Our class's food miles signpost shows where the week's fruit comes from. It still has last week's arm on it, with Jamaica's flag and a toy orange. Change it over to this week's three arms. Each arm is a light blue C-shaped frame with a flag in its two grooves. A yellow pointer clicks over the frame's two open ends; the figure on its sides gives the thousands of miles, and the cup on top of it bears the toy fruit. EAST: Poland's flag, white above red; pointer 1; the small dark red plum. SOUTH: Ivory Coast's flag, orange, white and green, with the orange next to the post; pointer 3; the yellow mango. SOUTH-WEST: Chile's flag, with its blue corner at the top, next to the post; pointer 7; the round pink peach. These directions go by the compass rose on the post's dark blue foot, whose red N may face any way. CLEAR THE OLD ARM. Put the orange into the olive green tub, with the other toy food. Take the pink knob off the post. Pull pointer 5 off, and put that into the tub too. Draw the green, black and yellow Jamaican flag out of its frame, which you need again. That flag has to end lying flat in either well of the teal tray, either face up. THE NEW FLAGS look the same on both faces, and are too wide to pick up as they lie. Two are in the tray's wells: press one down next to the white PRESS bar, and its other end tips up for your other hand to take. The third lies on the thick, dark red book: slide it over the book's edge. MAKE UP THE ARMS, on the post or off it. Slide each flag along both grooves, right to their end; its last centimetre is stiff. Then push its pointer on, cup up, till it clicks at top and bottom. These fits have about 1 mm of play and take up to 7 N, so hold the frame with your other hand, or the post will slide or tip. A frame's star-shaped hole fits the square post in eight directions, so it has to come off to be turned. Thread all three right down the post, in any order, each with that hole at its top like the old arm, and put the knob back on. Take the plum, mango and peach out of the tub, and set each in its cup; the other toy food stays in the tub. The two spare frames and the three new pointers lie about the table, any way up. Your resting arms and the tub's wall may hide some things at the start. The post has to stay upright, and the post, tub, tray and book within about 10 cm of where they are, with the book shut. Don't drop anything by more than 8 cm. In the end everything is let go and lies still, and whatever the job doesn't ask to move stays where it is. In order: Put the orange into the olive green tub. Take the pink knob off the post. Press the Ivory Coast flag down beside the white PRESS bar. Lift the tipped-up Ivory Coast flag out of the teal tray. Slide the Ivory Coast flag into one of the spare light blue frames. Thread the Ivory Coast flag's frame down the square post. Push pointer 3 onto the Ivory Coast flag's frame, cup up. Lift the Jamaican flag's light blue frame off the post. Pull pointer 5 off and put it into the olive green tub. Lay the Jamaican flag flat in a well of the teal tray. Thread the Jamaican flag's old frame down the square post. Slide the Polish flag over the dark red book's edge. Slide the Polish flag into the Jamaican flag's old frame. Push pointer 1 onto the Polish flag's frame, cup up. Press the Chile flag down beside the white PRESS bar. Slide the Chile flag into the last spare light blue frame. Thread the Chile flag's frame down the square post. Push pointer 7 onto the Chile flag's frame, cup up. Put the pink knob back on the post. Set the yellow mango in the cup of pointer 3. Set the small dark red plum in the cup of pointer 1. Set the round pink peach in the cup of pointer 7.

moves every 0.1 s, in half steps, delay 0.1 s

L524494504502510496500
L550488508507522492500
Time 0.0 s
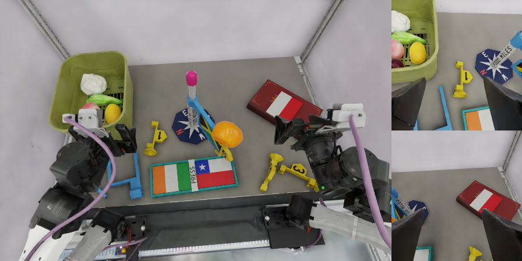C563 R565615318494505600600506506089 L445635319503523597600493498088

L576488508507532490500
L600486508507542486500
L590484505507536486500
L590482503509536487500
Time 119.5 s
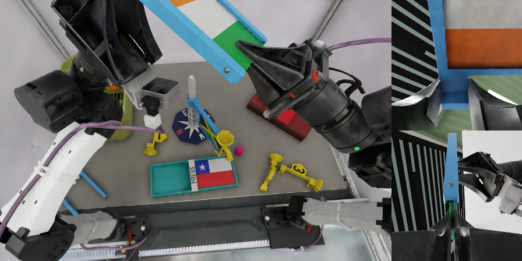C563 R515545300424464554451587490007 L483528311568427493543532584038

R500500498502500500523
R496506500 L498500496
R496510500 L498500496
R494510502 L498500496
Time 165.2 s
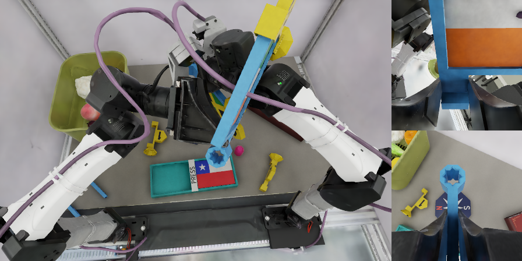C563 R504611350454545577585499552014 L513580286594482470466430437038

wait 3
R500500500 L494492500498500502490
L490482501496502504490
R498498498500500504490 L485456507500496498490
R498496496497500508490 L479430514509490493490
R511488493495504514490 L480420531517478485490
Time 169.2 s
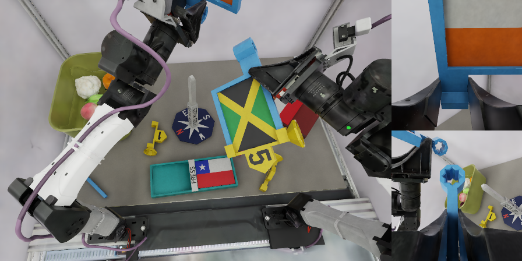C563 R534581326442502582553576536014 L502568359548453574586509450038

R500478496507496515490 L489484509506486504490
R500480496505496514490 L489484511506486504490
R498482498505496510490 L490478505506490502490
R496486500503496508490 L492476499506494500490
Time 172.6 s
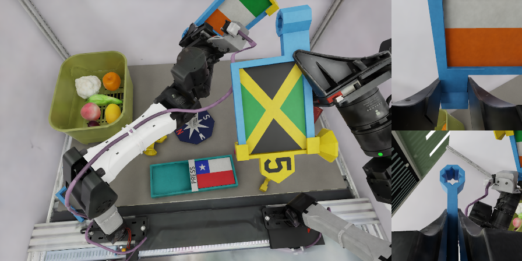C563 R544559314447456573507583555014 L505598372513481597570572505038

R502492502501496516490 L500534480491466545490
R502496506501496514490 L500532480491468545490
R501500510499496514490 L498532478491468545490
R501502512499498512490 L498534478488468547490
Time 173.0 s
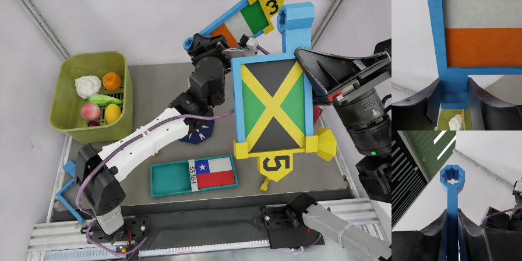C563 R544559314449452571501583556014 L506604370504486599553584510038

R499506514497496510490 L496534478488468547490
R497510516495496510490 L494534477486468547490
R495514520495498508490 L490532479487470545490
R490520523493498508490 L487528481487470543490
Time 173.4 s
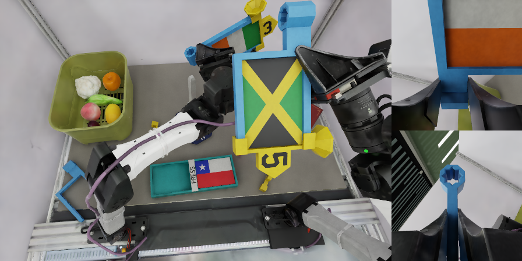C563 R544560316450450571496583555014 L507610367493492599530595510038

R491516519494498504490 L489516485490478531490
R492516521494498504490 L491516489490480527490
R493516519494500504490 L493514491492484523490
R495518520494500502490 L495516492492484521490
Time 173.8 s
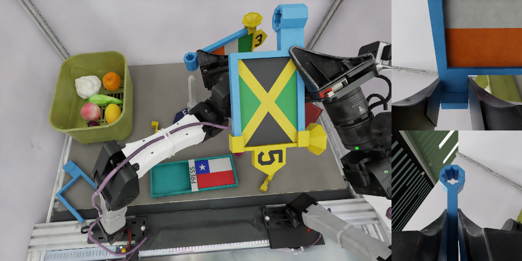C563 R543562318451450571493584554014 L506614365483495598513599507038

R493516517 L497516492493488517490
R493516516 L498516494493490514490
R493518516494500502490 L498514494493490514490
R495518516 L498512494495492512490
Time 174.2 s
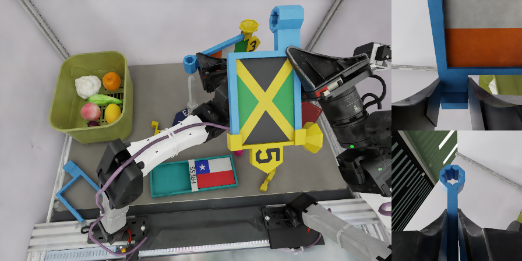C563 R542564319451451572492585553014 L505616365478497597503600504038

R495516516494500500490 L500514496495492512490
R495514516 L502514496495494512490
R497512514 L502510496496496506490
R495512512 L504506496
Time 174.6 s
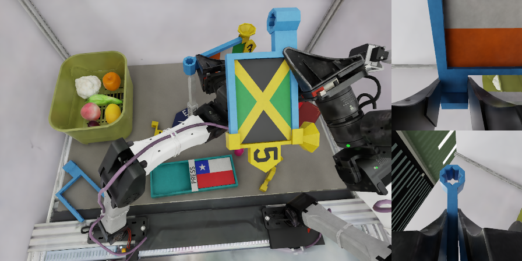C563 R542565320451451572492585552014 L504618365474498597497600501038

R495510510 L504502496
R495508508 L504502496
R495508508 L504502496
R495510508 L504504496
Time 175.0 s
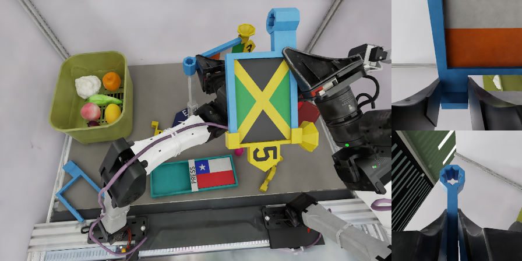C563 R542565321451451572492585552014 L504618365474498597497600502038

R495510508 L504506498
R498508506 L502504500
R500504504
hold
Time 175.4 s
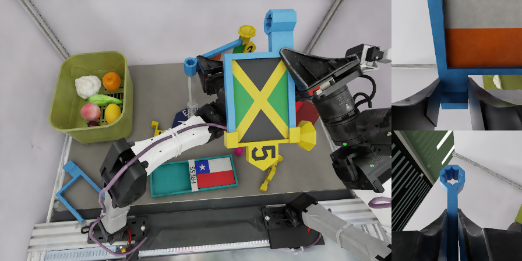C563 R541566322451452573492586551014 L505619364474499597496600501038

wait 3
L498504498
L500508496
L500514496
L502518494
L502518494
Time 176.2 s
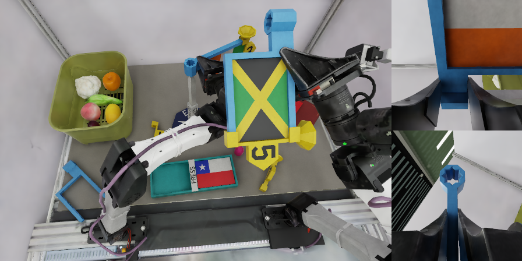C563 R541566322451452573492586551014 L505619364474499597497600501038

L502518496
L500518496
L500520498
L500520498
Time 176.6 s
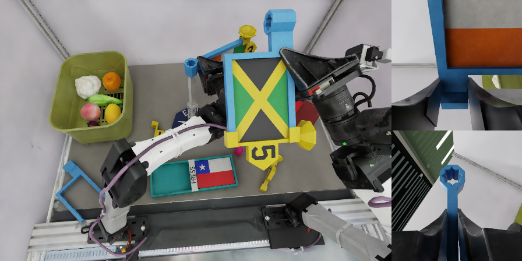C563 R541567322451453573492586550014 L505618364474498597497600501038

L500520498
L500516498
L500508498
hold
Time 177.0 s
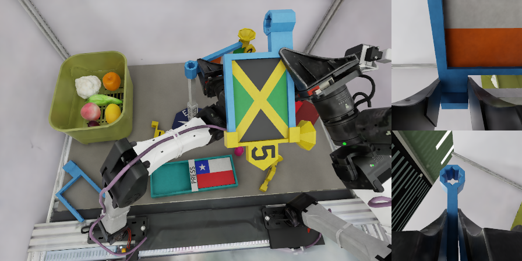C563 R541567322450453573492586550014 L505621364474499597496600500038

hold
hold
hold
hold
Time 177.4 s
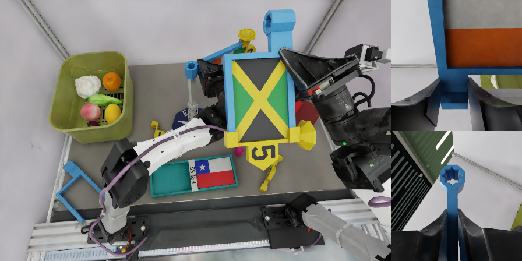C563 R541567322450453573492586550014 L505621363474498597497600501038

hold
L498508500
L498514500500498500490
L498512500
L498510502
L500514502
L500516502
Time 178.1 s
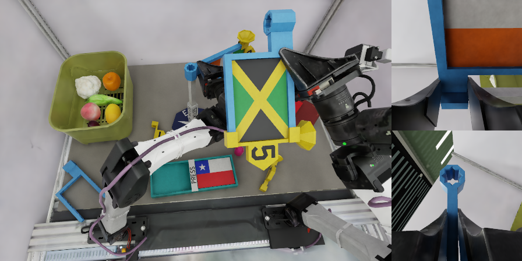C563 R541567322450453573492586550014 L505623363474498596497600501038

L500520504
L502522504
L502520504
L502516504
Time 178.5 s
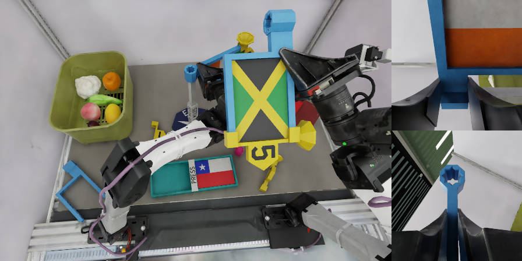C563 R541567322450453573492586550014 L505625363473498596498600501038

L500510504
L500508504
L500508504
L500506504
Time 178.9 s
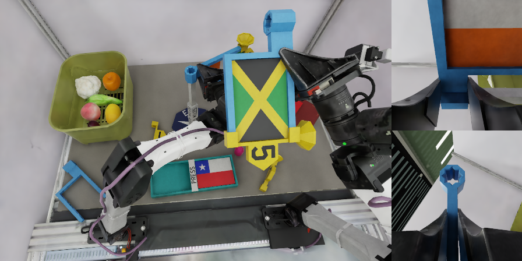C563 R541567322450453573492586550014 L505626363473498596498600501038

L500506504
hold
hold
L496498502
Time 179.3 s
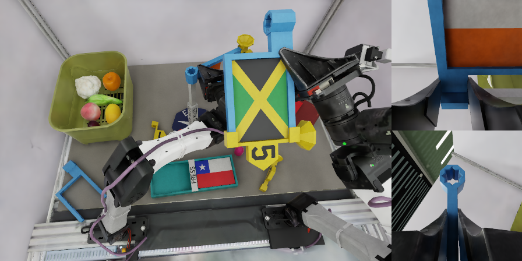C563 R541567322450453573492586550014 L505627363473498596497600501038

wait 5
L498516500
L500534500
L500552500
L500558502
L500564502
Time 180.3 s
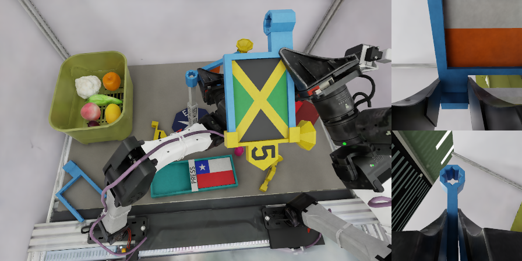C563 R541567322450453573492586550014 L505633363474499597497600501038

L500562502
L500558502
L500556502
L500558502
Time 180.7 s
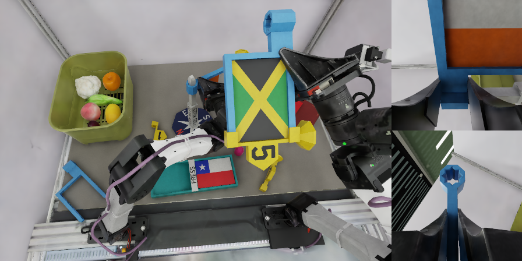C563 R541567322450453573492586550014 L505641363474499597496600500038

L502560502
L500540502
L500536502
L500532502
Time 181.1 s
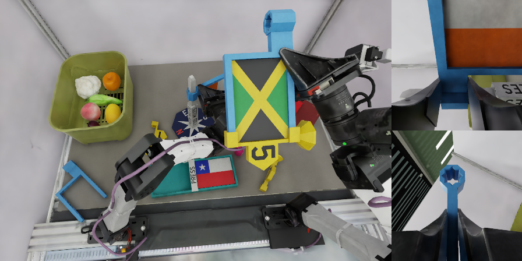C563 R541567322450453573492586550014 L505650363474499596496600500038

L500532502
L500528502
L500524502
L500518502
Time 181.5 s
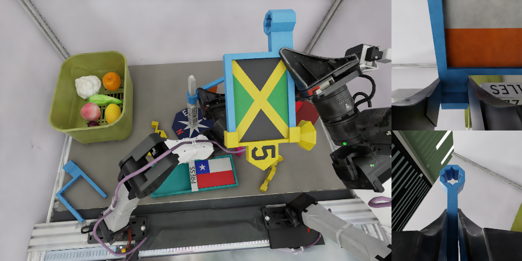C563 R541567322450453573492586550014 L505655363474499596496600500038

L500518502
L500522502
L500524502
L500524502
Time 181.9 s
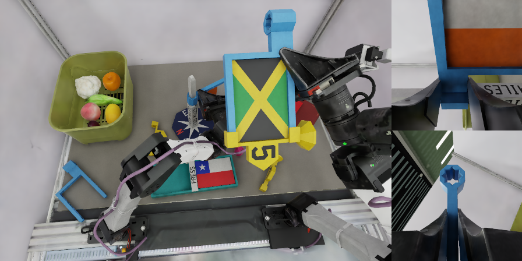C563 R541567322450453573492586550014 L505657363474498596497600501038

L500518502
L500510502
L500504502
hold
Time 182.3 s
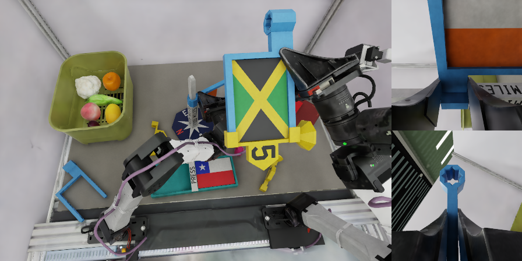C563 R541567322450453573492586550014 L505659363474499596497600501038

hold
hold
hold
hold
hold
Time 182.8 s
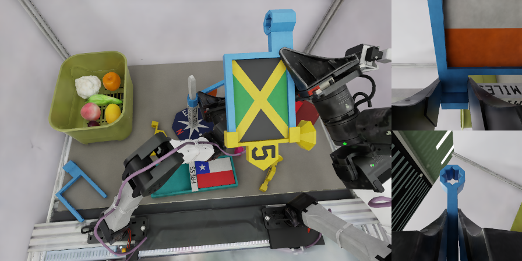C563 R541567322450453573492586550014 L505659363474498596497600501038

hold
hold
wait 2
L500498500500500500517
L500498500500500500517
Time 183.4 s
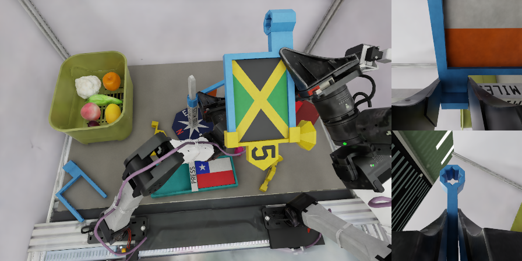C563 R541567322450453573492586550014 L505660363474498596497600501038

L500498500500500500516
hold
hold
hold
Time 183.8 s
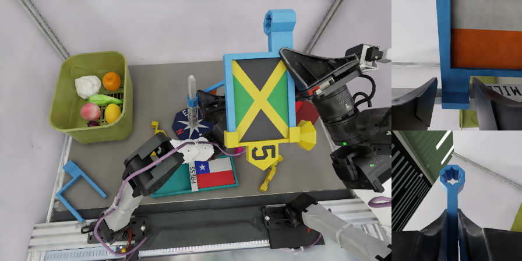C563 R541567322450453573492586550014 L505659363473498596498600502054

hold
L501502484498498502500
R500500500498502502490 L502500468498496502500
R506500506498504504490 L514500447498498504500
R511502513495508508490 L524502428495502508500
R516520529487514509490 L535490408495512510500
R517538543481518513490 L538470401495518510500
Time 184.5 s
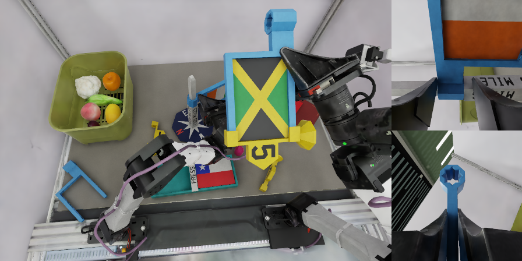C563 R542566323453453574492586550014 L507663357474500597494600499054

R516550549479518512490 L531452412498518506500
R515574561473520510490 L522438415498518504500
R517582561473522510490 L520442415497520508500
R521586564471524512490 L517452407495524514500
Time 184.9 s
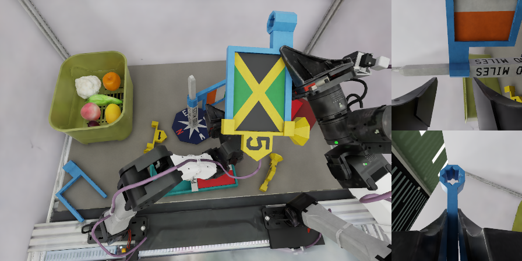C563 R544572328460458581492590543014 L512657346483500598493600499054

R525592564471528512490 L519458403495526512500
R530592560473530514490 L517458403495528512500
R534590557475530514490 L515458407495528512500
R536590553475530514490 L511462407497528510500
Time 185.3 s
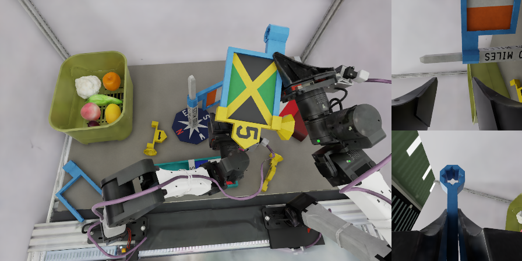C563 R547587338474471592493596528014 L514649330497501600490599499054

R538588549477532514490 L509466406497530508500
R541580541479532514490 L509472408497530508500
R539586537481532511490 L507472410498532506500
R538592533481530507490 L507470410498534504500
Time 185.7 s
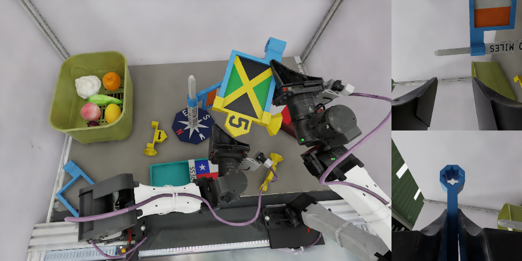C563 R552599344490481598493598518014 L515643317510501599488599500054

R536598529480528504490 L507472410498536502500
R522600522480522500490 L508470416498538498500
R511598513480516497490 L508470426498536496500
R504596506482510495490 L505474436498534496500
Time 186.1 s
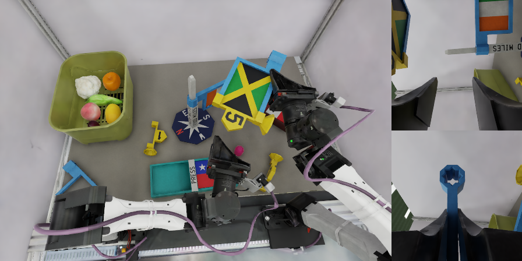C563 R556613347502492600495600508014 L515637305526501597492600501054

R498580502486506495490 L506482450500528498500
R486564495490498495490 L507490464500522500500
R477550490492494497490 L508496477500518502500
R475542486494492498490 L507496483500516502500
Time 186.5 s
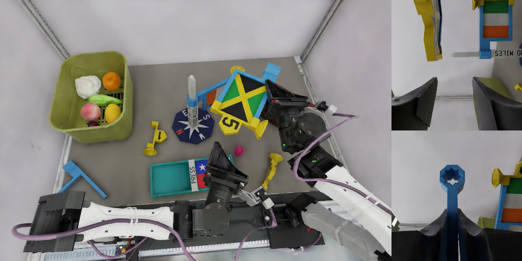C563 R555622347502499600499600501014 L515633300534500594496600502054

R475538486496492498490 L505496484500514502500
R481534487496492498490 L505496484500514502500
R485528489 L505502484500512504500
R485522489 L505504486500512504500
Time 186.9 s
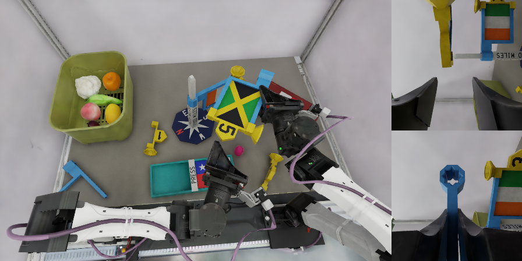C563 R553626346499501600500600499014 L515631300536499593497600502054

R483522487498494500490 L505504486500510504500
R483522485498492500490 L505504488500510504500
R485522487498494500490 L505502488500510502500
R489522487 L505504488500510502500
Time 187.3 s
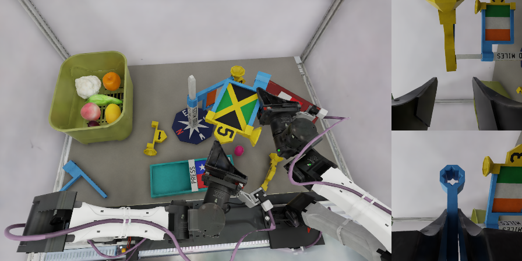C563 R551627345497502600501600499014 L515630300537499593497600502054

R489520489 L505504488500508502500
R493516491 L505506488500508502500
R494514494 L505506488500508504500
R496514494 L505504490500508502500
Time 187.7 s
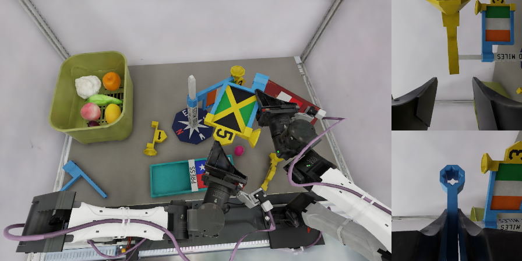C563 R550628345496502600501600498014 L515630300538499592497600502054

R496514494 L503502492
R496510494 L502502496
R498502496
R500496498
